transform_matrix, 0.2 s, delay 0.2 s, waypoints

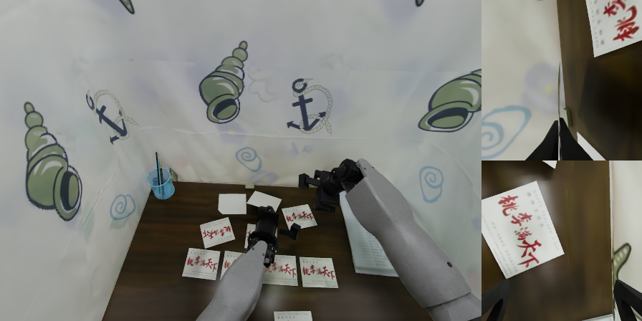R 619 -201 97, 24 23 -94, 96 -16 21, 90. L 582 -39 72, 88 -23 -41, -39 10 -91, 1. Base. Camera 160 60 808, 66 0 -75, 1 -100 0
right matrix: 0.100 0.965 0.243 0.619 0.961 -0.157 0.228 -0.201 0.259 0.211 -0.943 0.097; gripper: 0.090
left matrix: -0.249 -0.394 0.885 0.582 -0.968 0.098 -0.229 -0.039 0.003 -0.914 -0.406 0.072; gripper: 0.001
base: 0.000 0.000 0.000

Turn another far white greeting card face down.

right matrix: 0.101 0.964 0.246 0.619 0.962 -0.158 0.221 -0.202 0.252 0.215 -0.944 0.097; gripper: 0.089
left matrix: -0.144 -0.463 0.875 0.588 -0.989 0.075 -0.124 -0.042 -0.008 -0.883 -0.469 0.061; gripper: 0.000
